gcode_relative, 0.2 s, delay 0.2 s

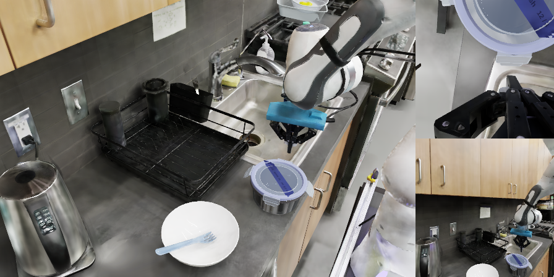R 299 -193 105, 0 -1 -100, 99 15 -1, 0. Camera 107 600 726, 40 -69 -60, -87 -50 0

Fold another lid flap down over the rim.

G91 G1 X-0.2 Y0.4 Z-0.3
